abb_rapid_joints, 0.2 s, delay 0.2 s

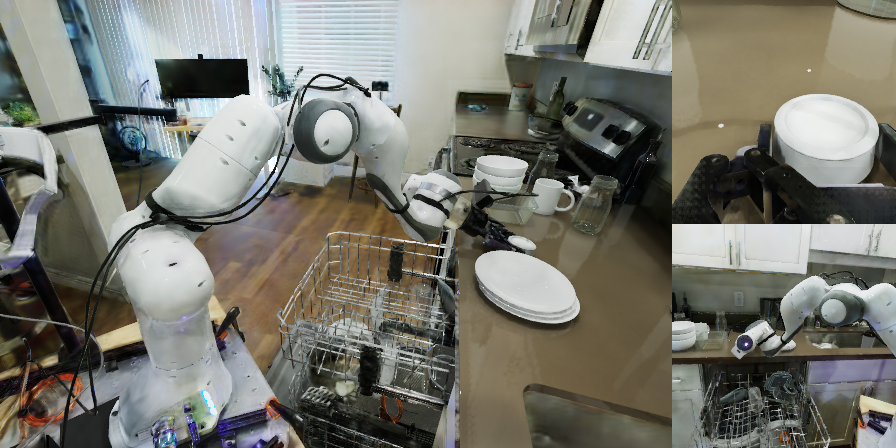R joints 5 45 -14 -86 -90 140 -55, 812 -202 16, 53 -76 -37, -82 -58 2, 72. Camera -25 -506 484, 52 71 -48, 81 -59 2
MoveAbsJ [5.1,44.9,-13.7,-86.0,-90.3,140.1,-54.8], vmax, fine, tool0;
g_MoveTo 72.1;

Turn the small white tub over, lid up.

MoveAbsJ [3.7,47.0,-12.3,-82.4,-89.6,140.6,-55.9], vmax, fine, tool0;
g_MoveTo 32.1;
